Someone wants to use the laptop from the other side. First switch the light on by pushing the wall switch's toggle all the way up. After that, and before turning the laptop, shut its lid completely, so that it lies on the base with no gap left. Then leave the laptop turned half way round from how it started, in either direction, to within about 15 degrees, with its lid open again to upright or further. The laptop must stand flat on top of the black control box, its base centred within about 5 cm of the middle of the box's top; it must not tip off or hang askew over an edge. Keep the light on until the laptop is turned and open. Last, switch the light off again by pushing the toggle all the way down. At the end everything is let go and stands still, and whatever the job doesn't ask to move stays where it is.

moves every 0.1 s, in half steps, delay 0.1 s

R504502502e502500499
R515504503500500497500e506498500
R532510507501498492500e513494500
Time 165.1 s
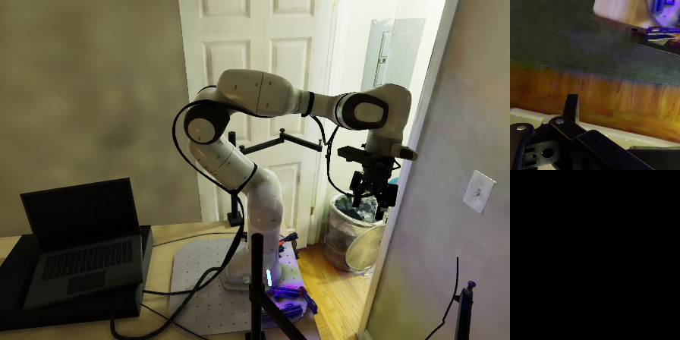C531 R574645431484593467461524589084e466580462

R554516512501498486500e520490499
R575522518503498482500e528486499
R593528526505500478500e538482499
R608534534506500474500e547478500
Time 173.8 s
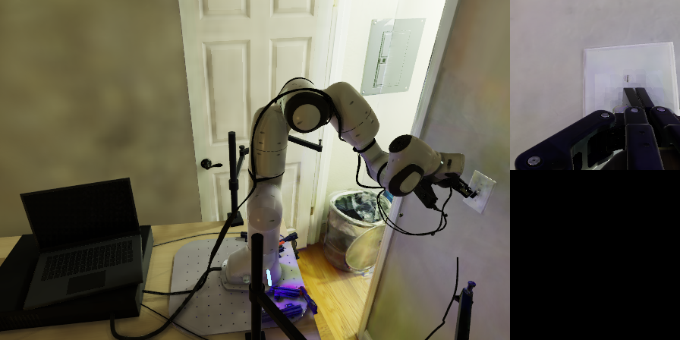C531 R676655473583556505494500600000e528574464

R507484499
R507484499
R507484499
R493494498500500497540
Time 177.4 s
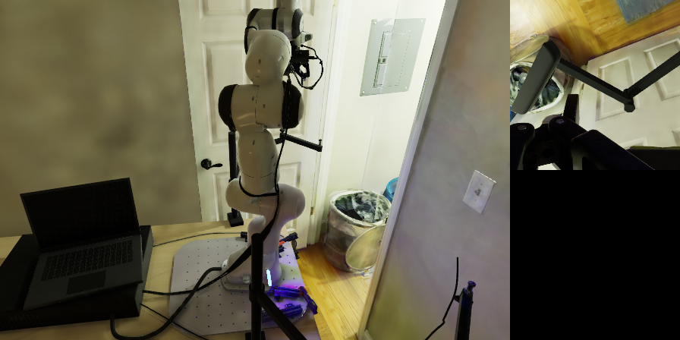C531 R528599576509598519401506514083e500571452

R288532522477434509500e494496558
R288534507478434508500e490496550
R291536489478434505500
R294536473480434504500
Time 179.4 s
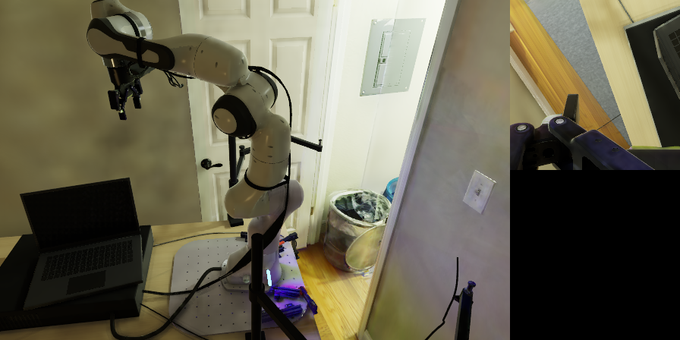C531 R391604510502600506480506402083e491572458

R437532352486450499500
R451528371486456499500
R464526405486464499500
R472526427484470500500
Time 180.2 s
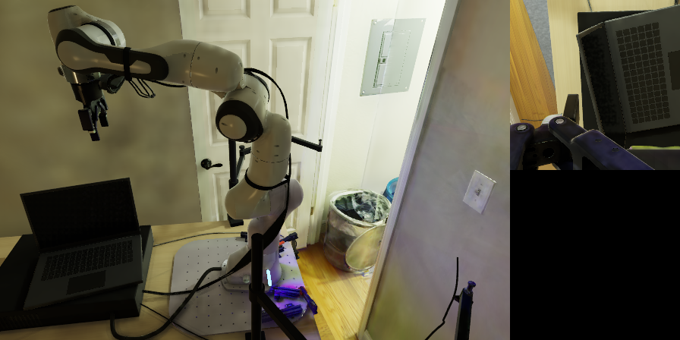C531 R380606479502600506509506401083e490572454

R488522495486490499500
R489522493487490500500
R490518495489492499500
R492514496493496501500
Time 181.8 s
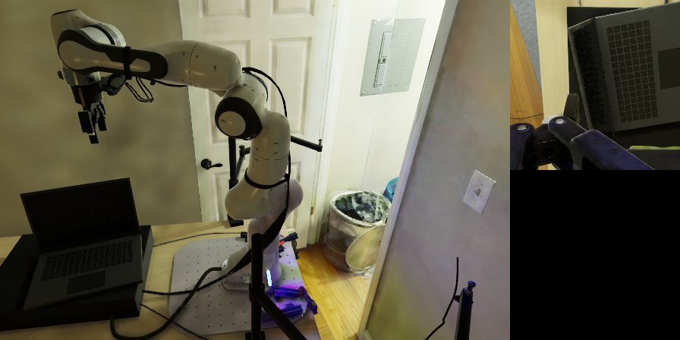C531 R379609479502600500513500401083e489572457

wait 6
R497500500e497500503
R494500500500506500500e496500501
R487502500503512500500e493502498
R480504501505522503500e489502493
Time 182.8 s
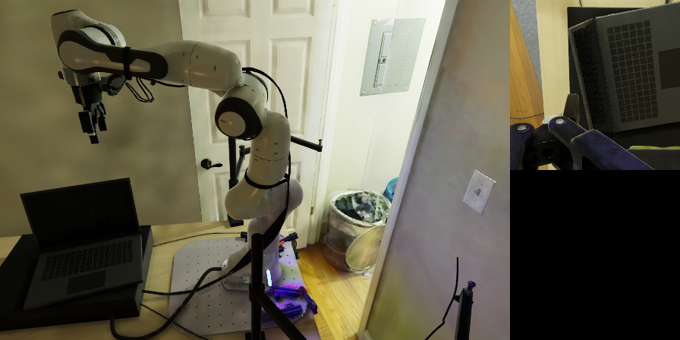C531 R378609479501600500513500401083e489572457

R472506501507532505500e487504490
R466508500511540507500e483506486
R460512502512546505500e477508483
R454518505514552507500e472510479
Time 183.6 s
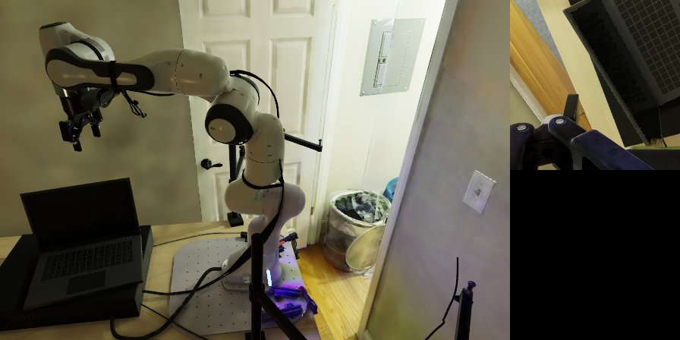C531 R367615480497600507477506403083e483574454

R437550527512566508500e449518493
R437554530511566509500e446520498
R436556533509566508500e446520504
R438556535506566508500e445522513
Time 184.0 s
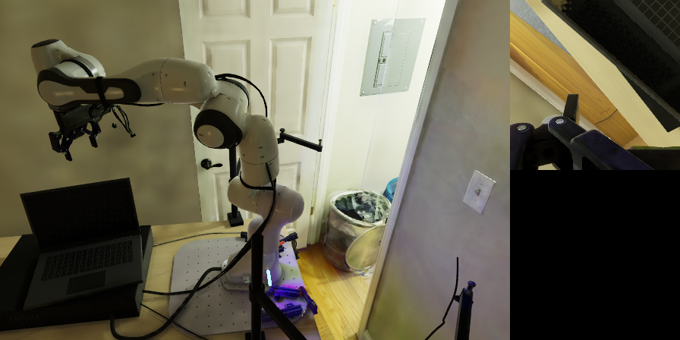C531 R358627484497599511444508417083e475577453

R439554533505564509500e447522518
R442548534503562510500e453520524
R445538528501558510500e458518528
R450530524499554511500e465516530
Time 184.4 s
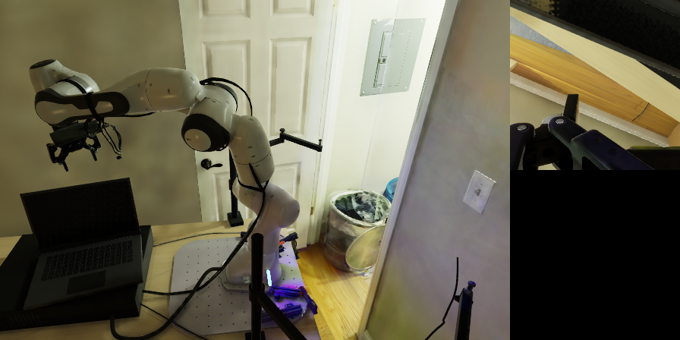C531 R350642491499599511421507439083e468580456

R453518519499548511500e471514530
R456506513499542511500e478512529
R460494508499536511500e482508526
R466480503501528510500e488506520
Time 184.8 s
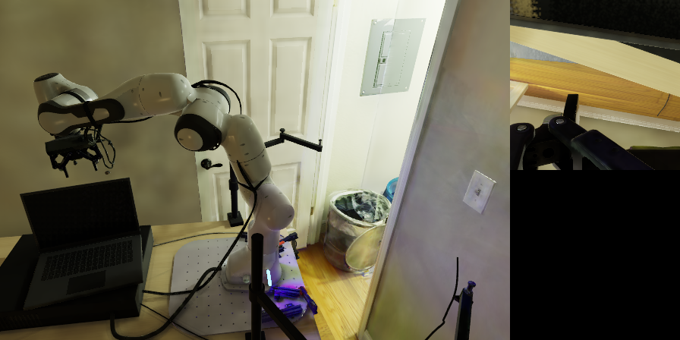C531 R346652496500600508409503459083e463582460

R469468497502520509500e493504514
R474458491504512507500e498502507
R474452488505508509500
R476448487506504508500
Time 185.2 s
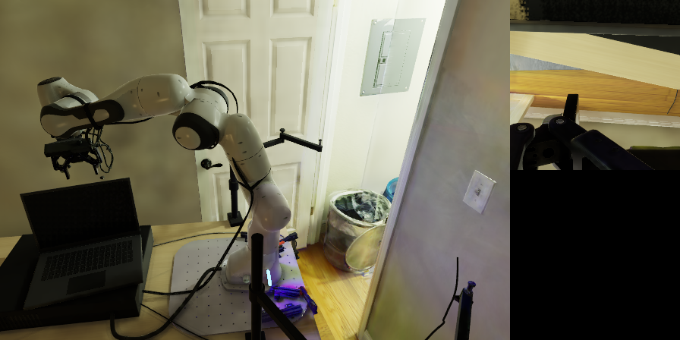C531 R345656498500600506406502467083e461583462

R476448487506504508500
R478448487506504508500
R478448487506502508500
R481454487505502506500
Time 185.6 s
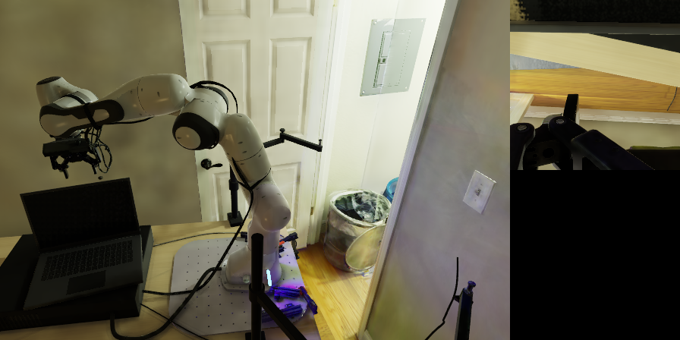C531 R343654497499600507405501468083e461583462

R489468491
R500482497
R508494501
R511500501
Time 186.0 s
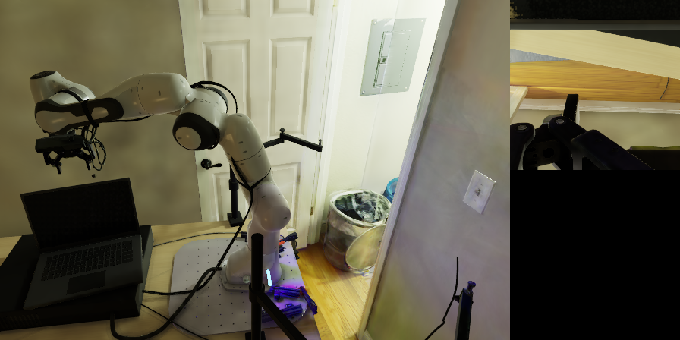C531 R340649496495599510405499469083e461583462

R509500498
R507500496
R505500496
hold
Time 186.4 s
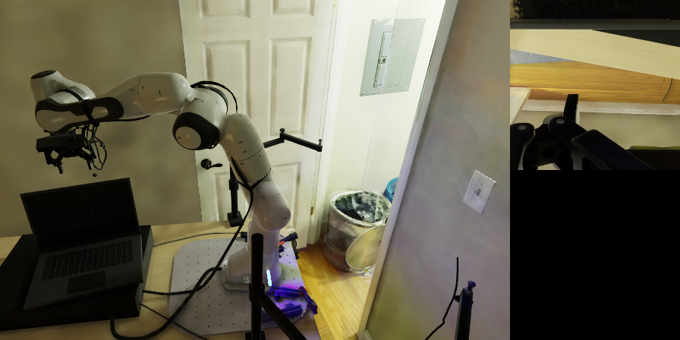C531 R341649496497600509405500469083e461583462

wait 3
R502522493
R505542488
R508572475
R507592468
R517574433
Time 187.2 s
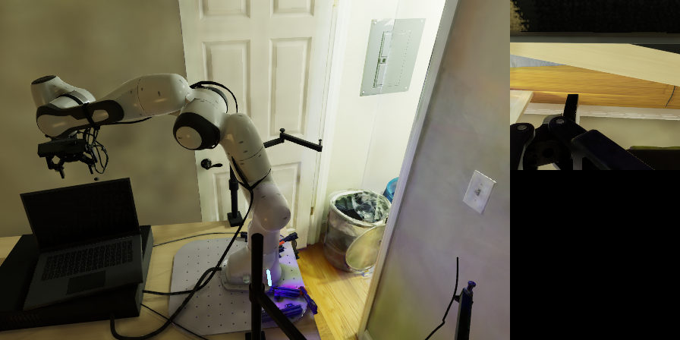C531 R343655494498600509405501469083e462583462

R529546404e548474473
R538518378504500507500e566466473
R545500367506500510500
R551508362509502511500
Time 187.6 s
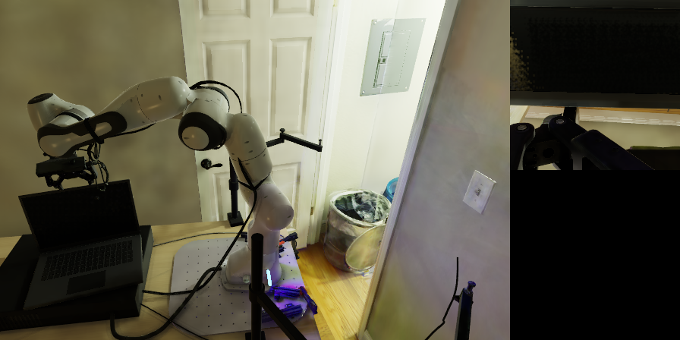C531 R346662481499599512405502468083e465581458

R554522363509502511500
R552542367512502511500
R550556371515500511500
R548572378518500511500
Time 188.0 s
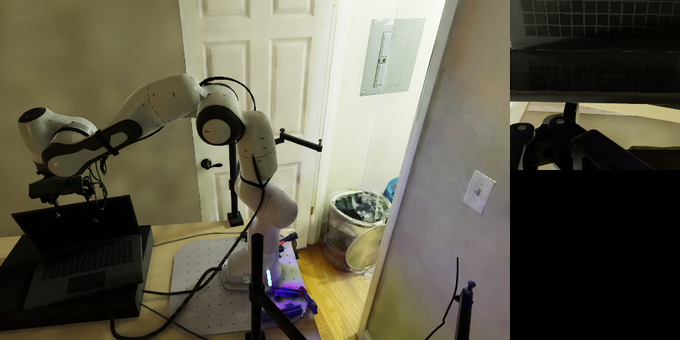C531 R351663464496598519405502468083e473577456

R545586383520500512500
R542600391520500512500
R538608400520500512500
R530620412518500511500
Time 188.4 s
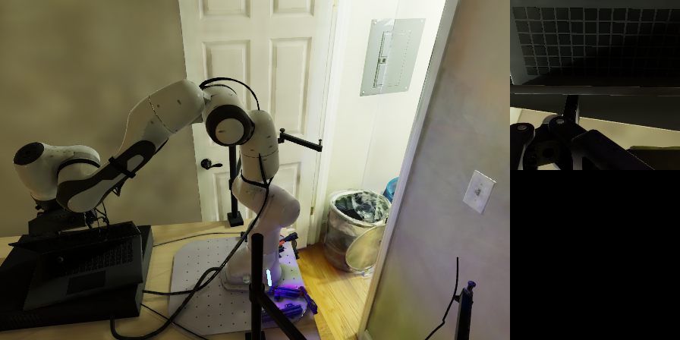C531 R359674444491594532405501469083e476577451

R521630422516500510500e477528420
R512636437515500508500e469536411
R504634452514500507500
R495616470511500507500
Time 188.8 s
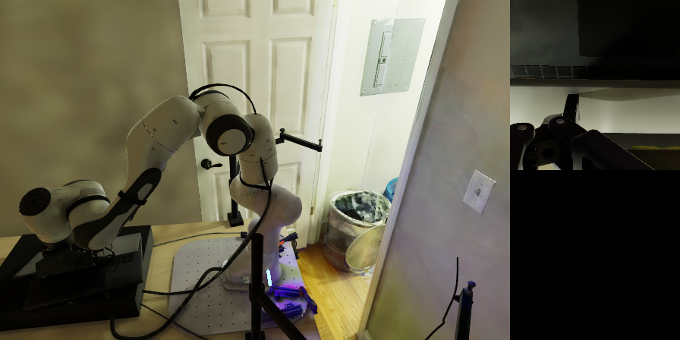C531 R364691431488591540405501469083e475579443

R490596485508500506500
R486570496504500507500
R486552499
R487540500
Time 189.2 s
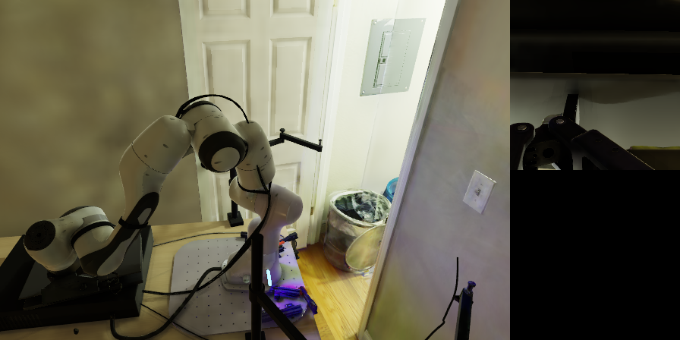C531 R365704428487589544405501469083e471584435

R490534501e494518468
R490532501e497516469
R492532499
R495532497
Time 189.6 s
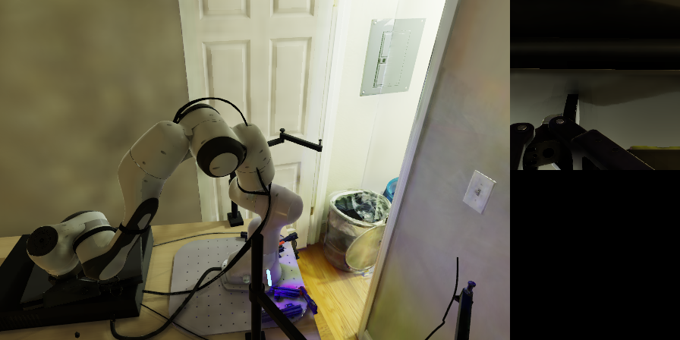C531 R364707428486588545405500469083e470585432

R495532497
R493532498
R493530498
R493526498
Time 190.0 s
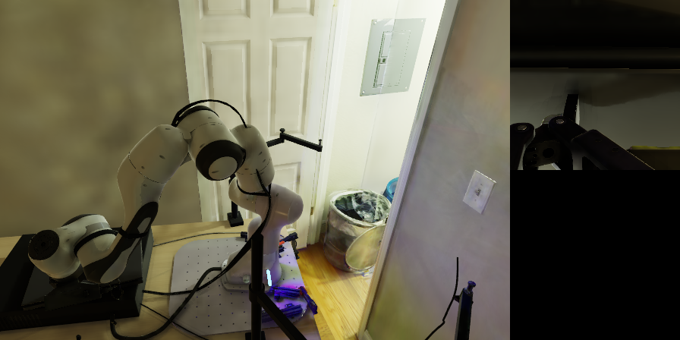C531 R364709428486588545405500469083e469586431

R493522498
R493520498
R493518498
R496516498
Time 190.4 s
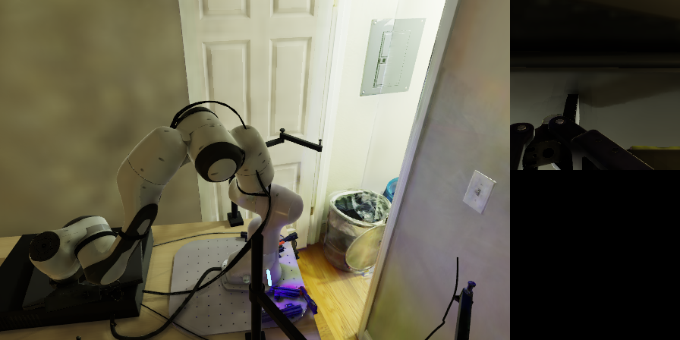C531 R364710428485588544405500469084e469587430

R497516500
R499516498
R499516498
R499516498
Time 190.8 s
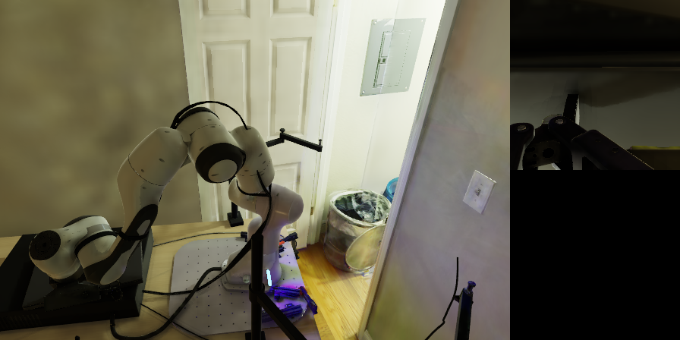C531 R364710428485589544405499470084e469587430

R502502487
R506488476
R514486451
R523484431
R524494430
R524502438
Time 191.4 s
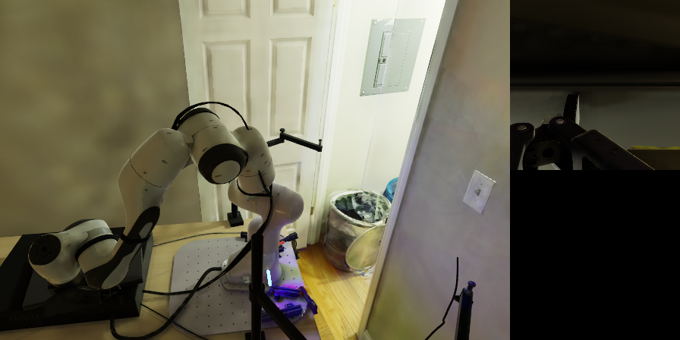C531 R366710421483589543405498468084e471587428

R514512464
R504518489505504496500
R497518503505504496500
R494516505503504497500e492516481
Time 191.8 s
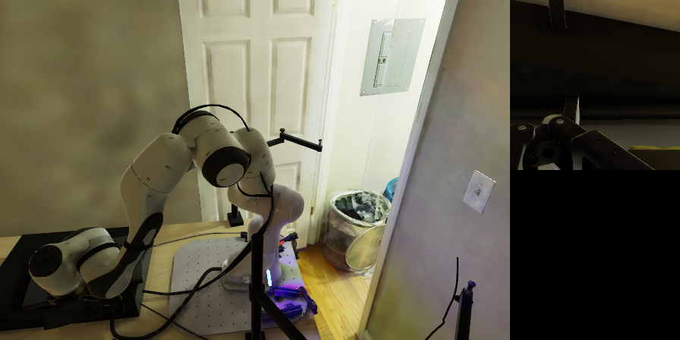C531 R368712416483589542406498467084e472588426

R491510508e493514485
R488506508
R485500510
R485496510
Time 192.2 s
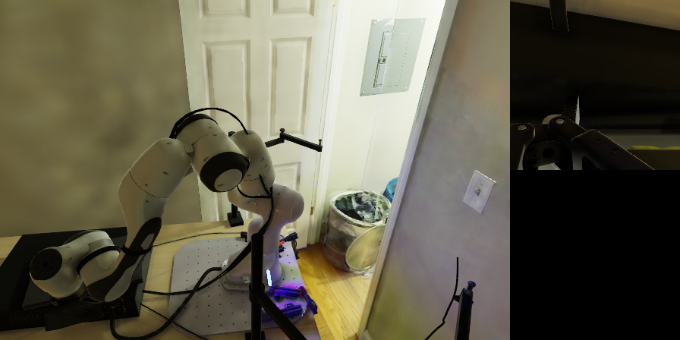C531 R368715417485589543405499470084e471589424

R485494513
R486494514
R483492523
R480492532
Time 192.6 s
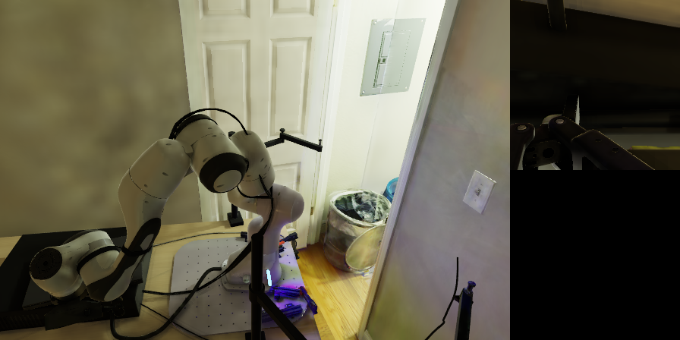C531 R368715418485589543405499470084e470590424

R478486539
R476482546
R476474546
R476466549
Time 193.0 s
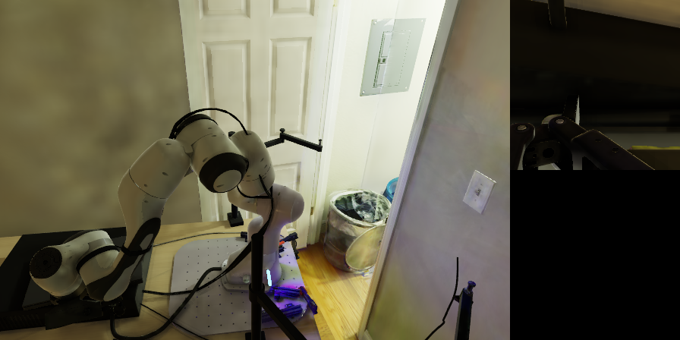C531 R368715418485589543405499469084e470590424

R478462548
R481456545
R482450544
R484446543
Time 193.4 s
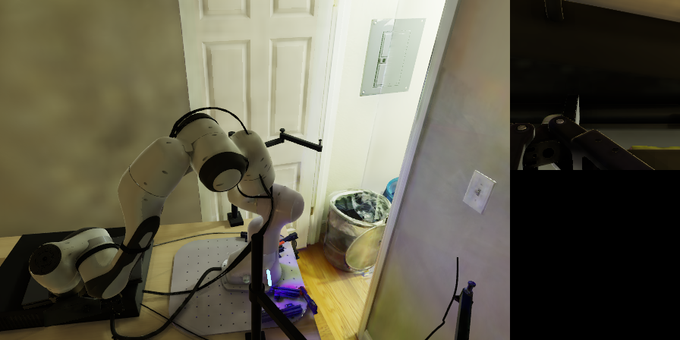C531 R367714419485589542405499468084e471589425

R485440544
R489438546
R489432549506500498500
R489426552506500498500
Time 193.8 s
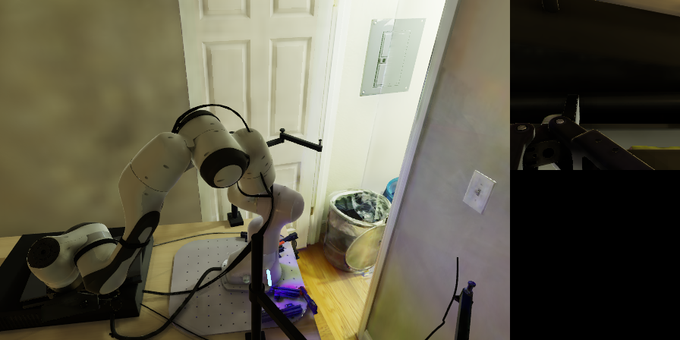C531 R366710419484590541405498468083e471588427

R488414557509500498500
R486406561509500498500
R484388574506500498500
R480376585505500496500
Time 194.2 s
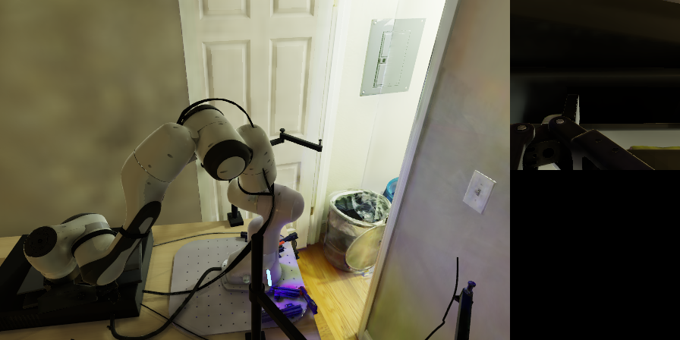C531 R365703420484590540405497468083e474584431

R473358607495500494500
R470346625487500490500
R468348645474500485500
R469354652465500480500
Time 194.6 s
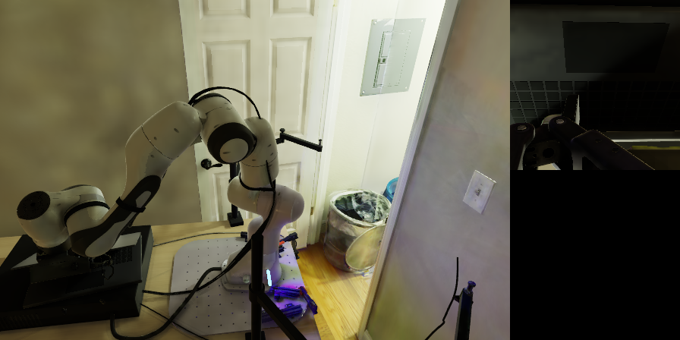C531 R361686429485592535405496468083e476579440

R470374659459500480500
R467392659458500481500
R468414651465498483500
R468428642473498484500
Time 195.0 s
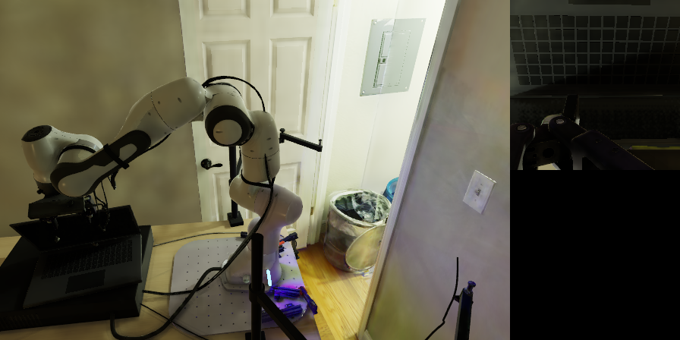C531 R355668451492599513405496470083e477576453

R471432617483496486500
R470432594492496488500
R475428563501496492500
R481426540504498492500
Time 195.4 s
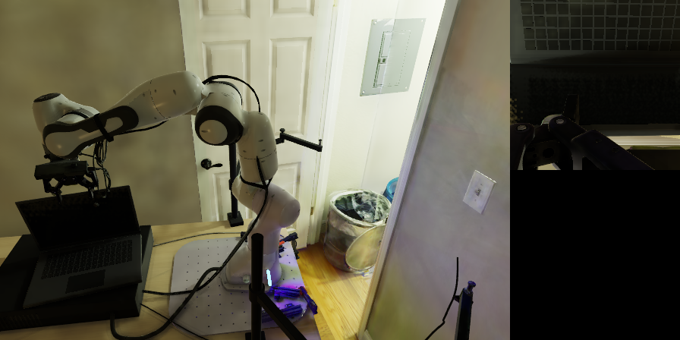C531 R351658468496600501405496470083e474577456

R488434529502524493500
R492442525500550494500
R496458529498586494500
R497470531496612493500
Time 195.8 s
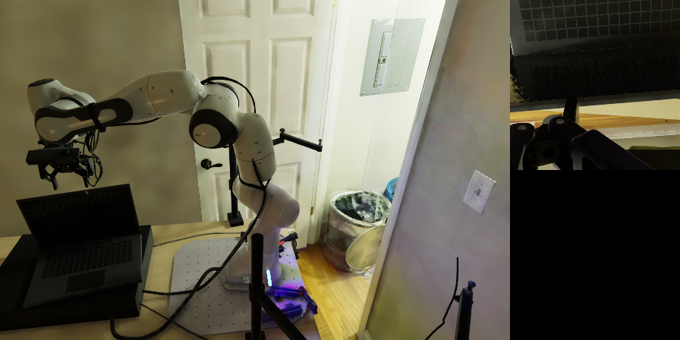C531 R349650472496600501401496483083e471578455

R499492527495628491500
R500510518495636491500
R502538512498606491500
R504558505499576493500
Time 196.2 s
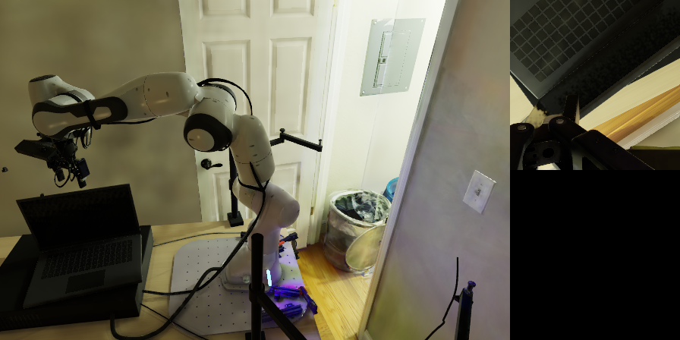C531 R348650475497600499410498544083e468580454

R505568503500544494500
R505572506500524497500
R506548508499514498500
R508524506499508498500
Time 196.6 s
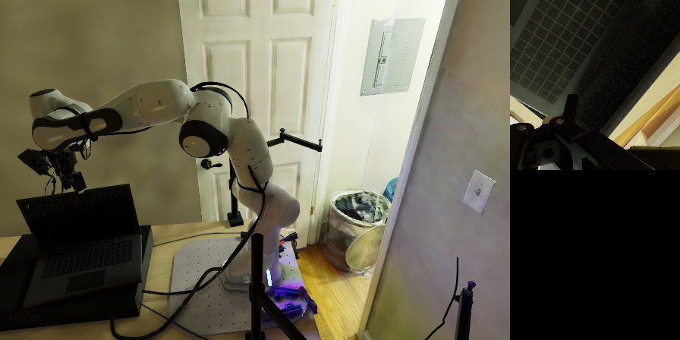C531 R347660475499600500422499563083e466581451

R507504505497506500500
R505494503
R505494503
R507494502
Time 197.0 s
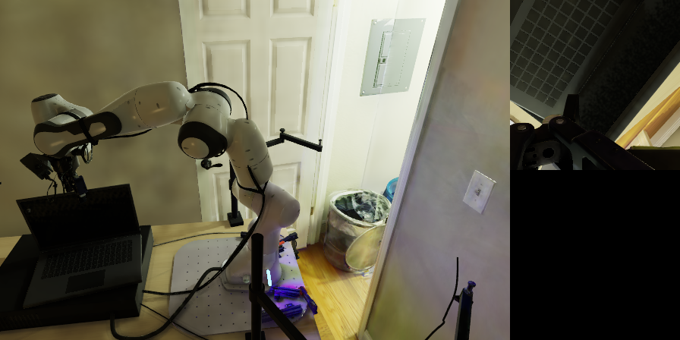C531 R347663475499600500423499564083e465582451

R506494500
R507496499
R507496496
R507496496
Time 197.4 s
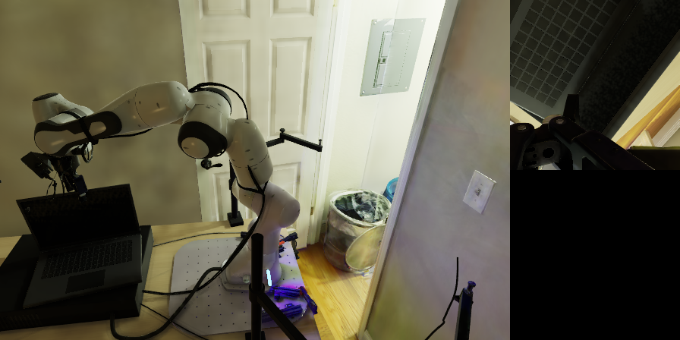C531 R347662476499600500424499565083e466582451

R506498498
R506500498
R504500499
hold
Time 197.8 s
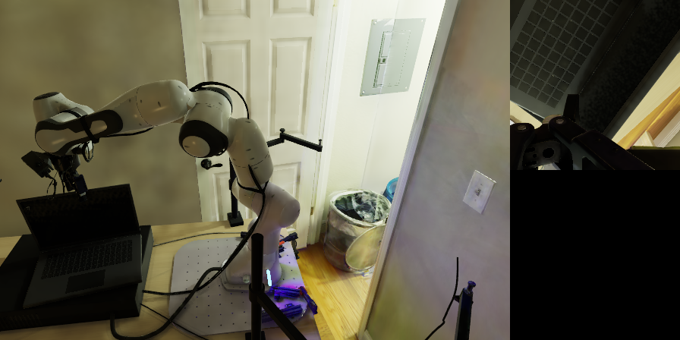C531 R348662476499600499424500565083e466581451

hold
hold
R503500500502500499460
R501500502502500499460
R501500502502500499460
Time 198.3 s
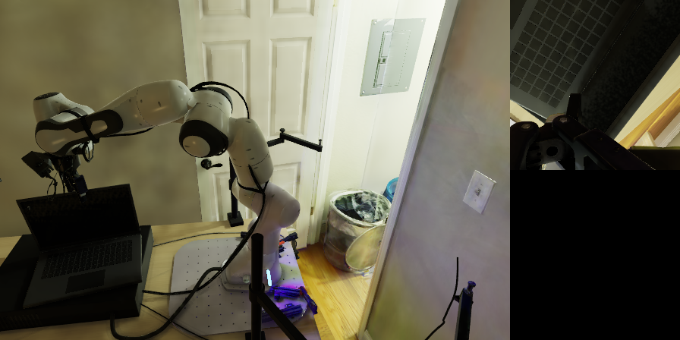C531 R348662475499600498424500565075e466581451

R501500502502500499460
R500500503502500499460
R498498501502500499460
R497498503502500499460
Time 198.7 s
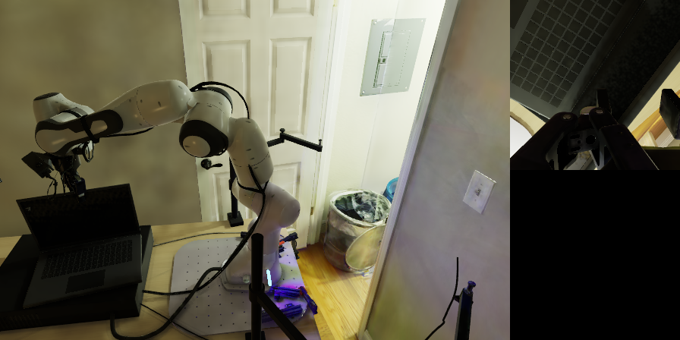C531 R349662475500600498424501565037e466581451

R494498505501500502468
R494498508501500502477
R494498505501498502480
R494498502501496502480
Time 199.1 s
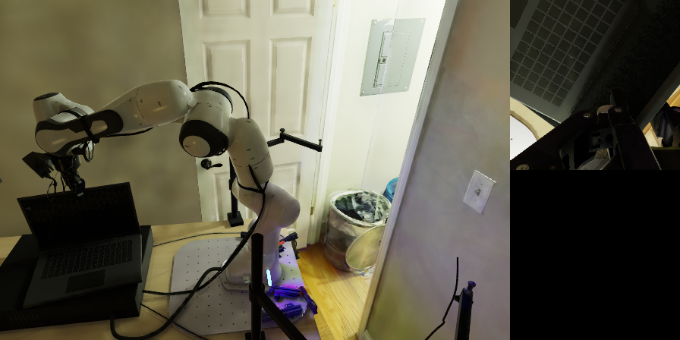C531 R349662475500600498425501566019e466581451

R496498501501496502481
R494498500
R494498500
R494498500
R494498500
R494486500
R494472500
R494460500
R494448500
R497448500
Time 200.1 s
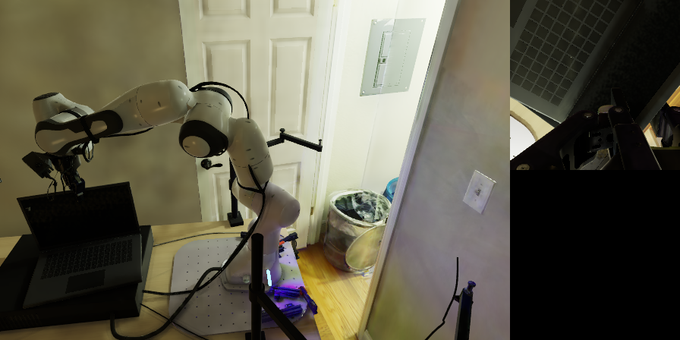C531 R349662476500600499425500566019e466581451

R498452501
R501456502
R501460502
R501460502
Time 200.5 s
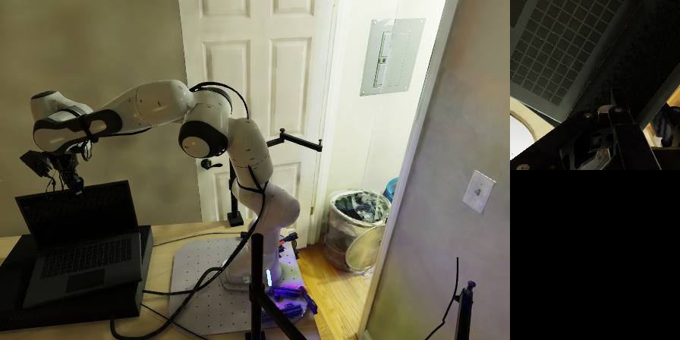C531 R348661475500600500424500565019e466581451

R501462502
R501466502
R503474503
R503484503
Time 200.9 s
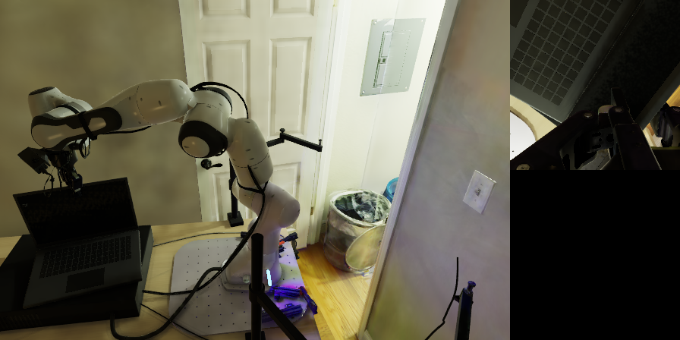C531 R348657475500600500424500565019e466581451

R504492505
R504498505
R503500503
hold
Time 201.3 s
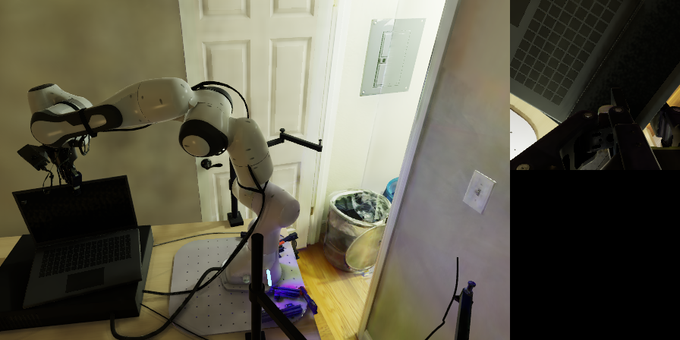C531 R348656475500600499424500565019e466581452

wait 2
R497504500500496500490
R492504499500490500490
R483504496500482500490
R475504492500472500490
R464506489500462497490
R456508485500454497490
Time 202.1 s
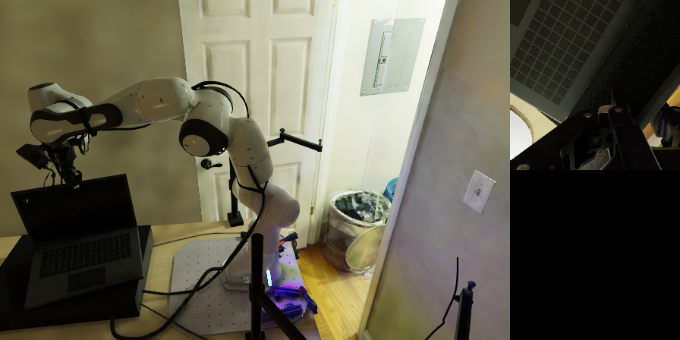C531 R347655475499600498420500560019e466581452

R447514484502446496490
R440518482503440495490
R439522481503434495490
R438524482503430495490
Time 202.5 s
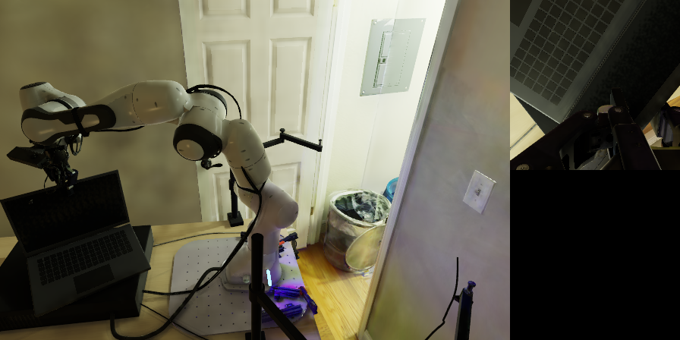C531 R343654471500600497407501537020e461584451

R438524482503428495490
R439524481502428496490
R442522478503428497490
R442522475502428499490
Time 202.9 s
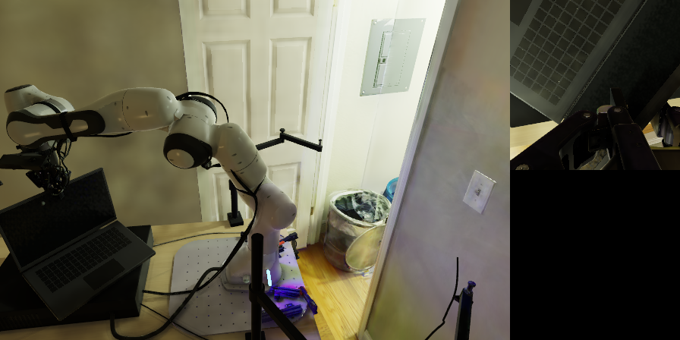C531 R337654467501600496400502508020e455588451

R446522470503428500490
R446522467503428500490
R449520465503428500490
R448520463504428502490
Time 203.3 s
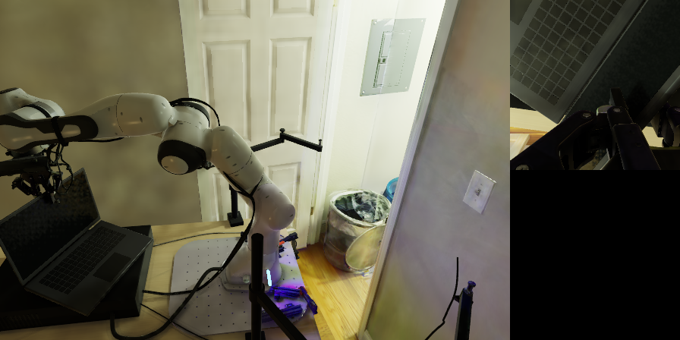C531 R333655459503600496405502469021e450593450

R449518462504428502490
R449518459505428503490
R451518458505426503490
R454520455505426503490
